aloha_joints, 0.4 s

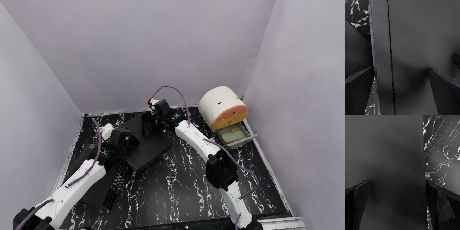R joints 33 128 123 -35 -13 17, 466 67 179, 49 60 -63, 50 -79 -35, 84. L joints -26 85 70 -33 -29 -54, 371 181 182, 75 18 -64, 48 -81 33, 86. Camera -48 -33 873, 65 -2 -76, -7 -100 -3
[-0.460, 1.485, 1.223, -0.578, -0.511, -0.943, 0.97, 0.582, 2.242, 2.145, -0.610, -0.230, 0.296, 0.94]

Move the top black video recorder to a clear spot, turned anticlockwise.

[-0.486, 1.525, 1.286, -0.484, -0.500, -0.937, 0.95, 0.548, 2.195, 2.120, -0.599, -0.281, 0.310, 0.93]
